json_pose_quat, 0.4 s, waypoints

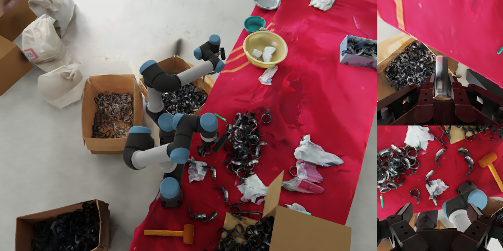R 226 -149 1321, 4 -2 -100, -66 -75 -1, 85. L 348 633 980, 0 0 -100, 0 -100 0, 19. Camera 98 -733 2726, 2 46 -89, 100 -7 -1
{"right": {"position": [0.226, -0.149, 1.321], "rotation": [0.002, 0.935, -0.355, 0.020], "gripper": 0.085}, "left": {"position": [0.348, 0.633, 0.980], "rotation": [0.000, -1.000, -0.002, -0.002], "gripper": 0.019}}

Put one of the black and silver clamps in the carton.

{"left": {"position": [0.330, 0.787, 0.801], "rotation": [0.000, -1.000, -0.003, -0.002], "gripper": 0.000}}
